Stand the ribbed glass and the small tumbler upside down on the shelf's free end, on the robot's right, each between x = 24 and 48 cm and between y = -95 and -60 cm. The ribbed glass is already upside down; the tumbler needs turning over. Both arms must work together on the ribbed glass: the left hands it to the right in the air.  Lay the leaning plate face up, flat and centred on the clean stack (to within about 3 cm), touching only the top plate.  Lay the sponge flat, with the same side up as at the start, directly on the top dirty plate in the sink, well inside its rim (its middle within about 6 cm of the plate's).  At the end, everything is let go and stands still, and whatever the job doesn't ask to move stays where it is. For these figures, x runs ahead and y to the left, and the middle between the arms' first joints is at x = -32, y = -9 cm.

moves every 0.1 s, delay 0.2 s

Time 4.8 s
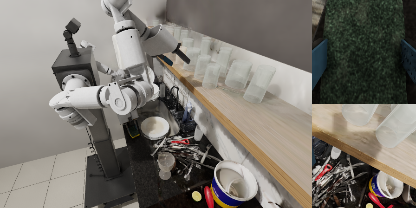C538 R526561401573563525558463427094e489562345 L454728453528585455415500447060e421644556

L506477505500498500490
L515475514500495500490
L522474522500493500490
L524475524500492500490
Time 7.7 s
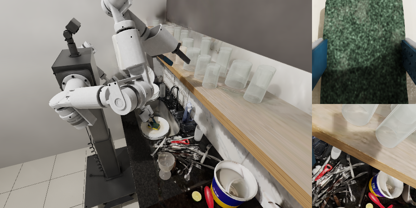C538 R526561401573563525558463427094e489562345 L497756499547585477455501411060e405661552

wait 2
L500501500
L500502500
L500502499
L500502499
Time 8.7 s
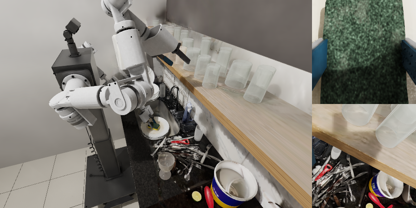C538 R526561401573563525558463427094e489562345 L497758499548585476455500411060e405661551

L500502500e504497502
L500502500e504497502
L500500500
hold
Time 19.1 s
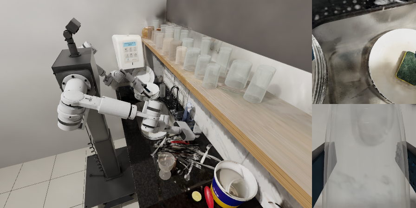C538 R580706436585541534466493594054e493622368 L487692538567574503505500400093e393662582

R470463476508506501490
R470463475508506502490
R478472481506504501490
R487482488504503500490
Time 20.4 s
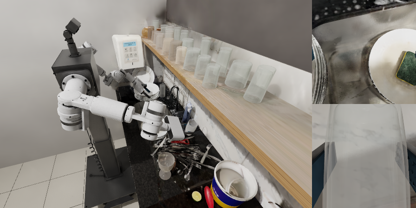C538 R562684419587540530481471594054e494607344 L487692538567574503505500400093e393662582

R505504465516509512490e487492463
R503501461520510513490e483491458
R502496458523512514490e477490453
R501489456526513514490e471489451
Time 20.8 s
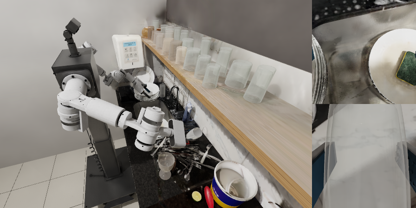C538 R564686404582548530502445583054e488603327 L487692538567574503505500400093e393662582

R500481455529514513490e465487450
R499473455531514512490e460487451
R497464456534514510490e454487454
R495454455535513508490e448487456
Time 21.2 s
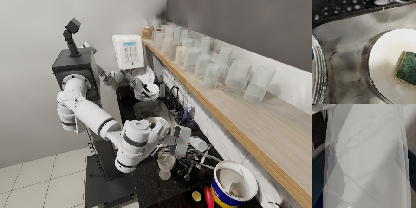C538 R564680388578551535528421554054e476599309 L487692538567574503505500400093e393662582

R493445456535512506490e443487461
R490436456537511505490e440487466
R486429456536509502490e437488472
R482423456535508500490e435489478
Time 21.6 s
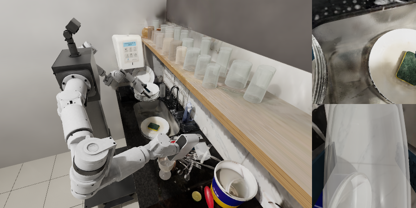C538 R561659370580539545544410499054e454593291 L487692538567574503505500400093e393662582

R476421455533507499490e434490484
R471418457531504496490e435492490
R466420459527502494490e438493496
R462424463526501494490e441494501
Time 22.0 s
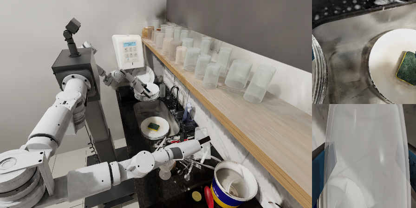C538 R550620349585509551541427445054e423588283 L487692538567574503505500400093e393662582

R459429468522500493490e446496504
R459437472519499493490e451497507
R460445478516498493490e458497509
R464454482512498494490e465498509
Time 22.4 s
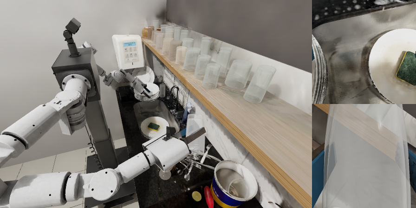C538 R535593337585486551536446424054e402586283 L487692538567574503505500400093e393662582

R470464487509498495490e472499508
R477475491506498496490e480499507
R487486495503499498490e489499504
R495495498e496500502
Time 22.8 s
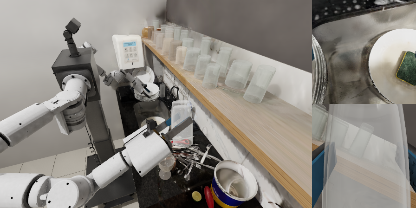C538 R521575331581470550535457417054e388585286 L487692538567574503505500400093e393662582

hold
hold
hold
hold
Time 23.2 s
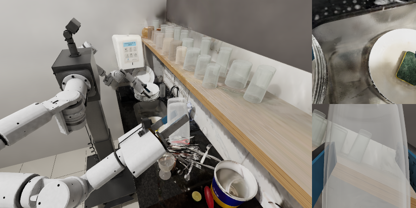C538 R519572330581469549535458416054e387585287 L487692538567574503505500400093e393662582

R505499498e505500498
R518496492503500500490e517502494
R535493485506501501490e532503490
R550492481508502501490e546504488
R562491481510502501490e558506489
R571490484512501502490e566507493
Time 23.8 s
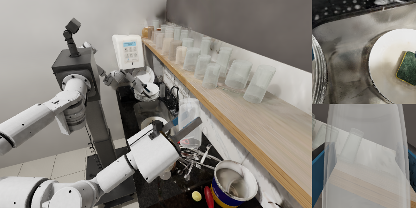C538 R529570324582466546534464413054e396586284 L487692538567574503505500400093e393662582

R575491489512501502490e571507499
R575493495512502502490e570507505
R572495503513501503490e568506511
R565497508512500503490e561505516
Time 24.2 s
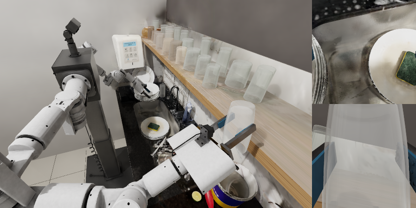C538 R564566317585461535531483407054e427589283 L487692538567574503505500400093e393662582

R554500510510500503490e550505517
R540501511507500503490e537504515
R522500508504500501490e521502510
R508500503e508500504
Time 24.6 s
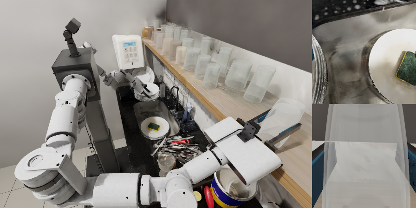C538 R586565319587460529531497405054e447591288 L487692538567574503505500400093e393662582

hold
hold
hold
hold
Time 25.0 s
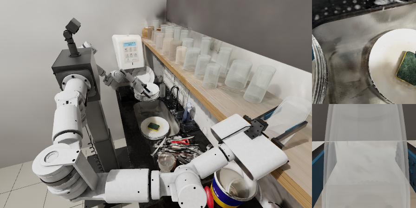C538 R590566321587459528531500405054e452592290 L487692538567574503505500400093e393662582

R500501500
R500502500
R500502501
R500502500
R500503500
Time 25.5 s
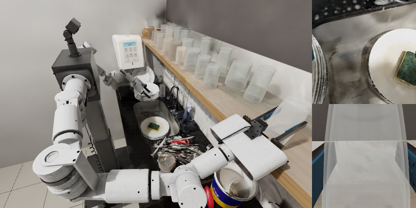C538 R590566321587459528531500405054e452592290 L487692538567574503505500400093e393662582

R500503500
R500503500
R500503500
hold
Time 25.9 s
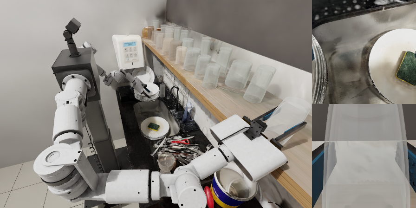C538 R590566321587459528531500405054e452592290 L487692538567574503505500400093e393662582

hold
R500500500
hold
hold
hold
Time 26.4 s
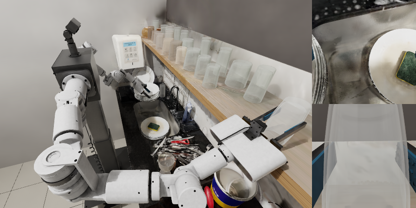C538 R590566321586458528531500405054e452592290 L487692538567574503505500400093e393662582

R500500500500500500540
R500500500500500500540
R500500500500500500534
R500500500500500500520
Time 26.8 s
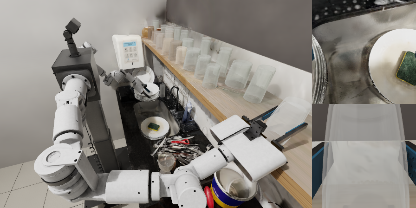C538 R590566321587459528531500405066e452592290 L487692538567574503505500400093e393662582

R500499500500500500507
hold
hold
hold
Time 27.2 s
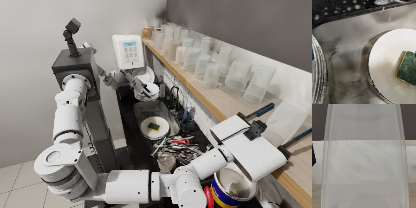C538 R590567321587459528531500405093e452592290 L487692538567574503505500400093e393662582

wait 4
R493503500499499500500e495500498
R475513500498495500500e480498491
R451526501497491500500e462496485
R429536503496489502500e446493482
R412542506498486505500e434490484
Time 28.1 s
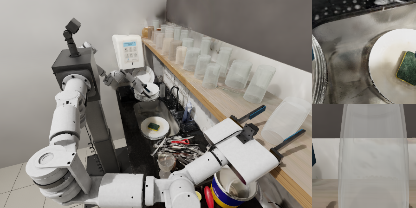C538 R582570321585459534536498407093e445591288 L487692538567574503505500400093e393662582

R402540509501485506500e430488490
R400534513503485506500e432487496
R409525514505487506500e439487502
R428515512505491505500e453488505
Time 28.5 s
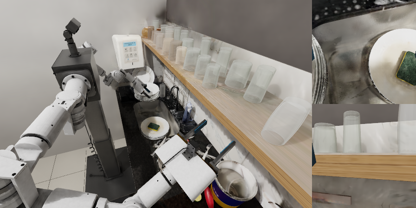C538 R543587326578465552556501417093e419587282 L487692538567574503505500400093e393662582

R456506507504495503500e472492505
R484502502e490498502
hold
hold
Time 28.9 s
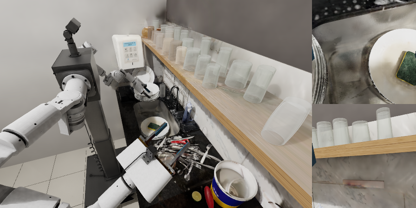C538 R517593330573466559565509425093e401583283 L487692538567574503505500400093e393662582

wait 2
R502501505500499500500e504501499
R507505519500495502500e513503498
R513509537499490503500e525506496
R517511555499487503500e537509496
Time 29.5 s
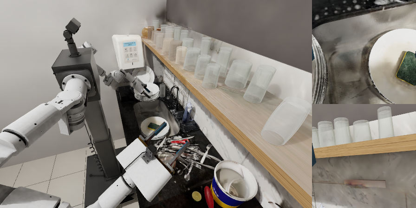C538 R518594332572467561567510426093e403583283 L487692538567574503505500400093e393662582

R518513571498484504500e547510498
R514513584497481505500e555511501
R508512596496479504500e562512506
R500510603495478502500e568512513
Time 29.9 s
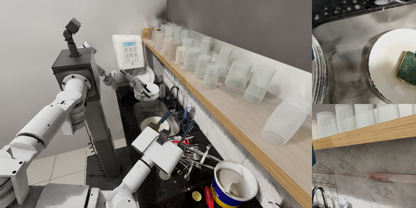C538 R525599358560473576580513442093e420587282 L487692538567574503505500400093e393662582

R491508607495477501500e570511521
R481507607495478501500e569510528
R471499606494478498500e566506535
R463496601495479496500e562505541
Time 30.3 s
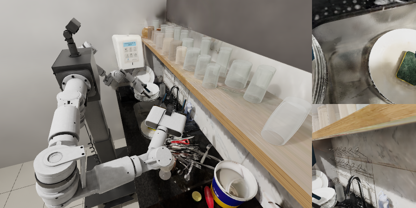C538 R523603403532481593594514470093e448592289 L487692538567574503505500400093e393662582

R457494593496482495500e556504545
R453492583497484495500e547502546
R453491570498485495500e540500545
R456491558498487495500e531499541
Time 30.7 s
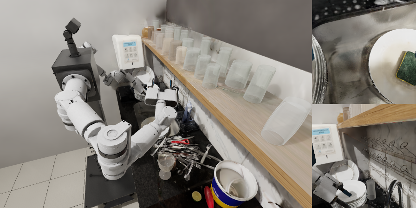C538 R505601449500487599600506500093e475594308 L487692538567574503505500400093e393662582

R461491546499490496500e523499535
R470492532500493497500e516499526
R483496517500496498500e508499515
R494499506e503499506
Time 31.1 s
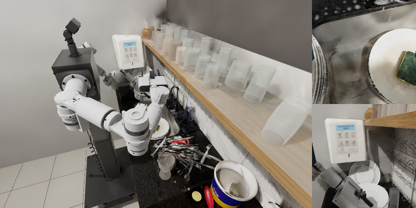C538 R490598468485489598599502515093e486594322 L487692538567574503505500400093e393662582

hold
hold
hold
hold
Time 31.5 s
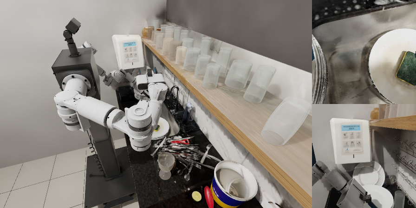C538 R487597471483489598598501517093e488594325 L487692538567574503505500400093e393662582

L506501510500496499500e499500501
L521502537501486495500e499500503
L534502567503476490500e498499505
L536501585505472487500e498499505
L530498587506474486500e497499505
L521495574506480488500e498499505
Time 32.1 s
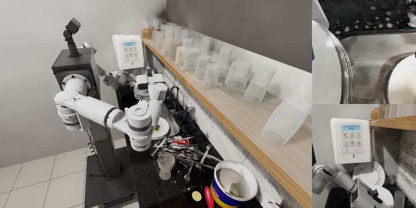C538 R487597471483489598598501517093e488594325 L497693558571567524531500405093e392662582

L511495546505489492500e499499503
L504498516502496497500e499500501
L500500502
hold
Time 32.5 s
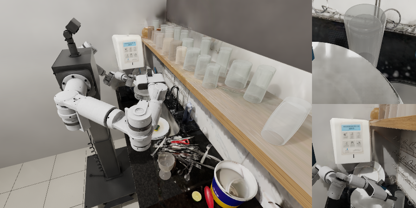C538 R487597471483489598598500517093e488594325 L505691585571553546554500416093e391661584

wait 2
L505503502e502499500
L517510507e507497498
L528517513e512495495
L533522517e515494493
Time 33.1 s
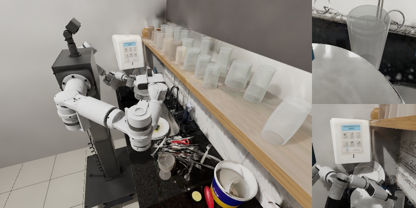C538 R487597471483489598598500517093e488594325 L507693586571553547555500416093e392661584

L531522519e516493493
L524518518e513493495
L515511511e508496497
L506504504e503498498
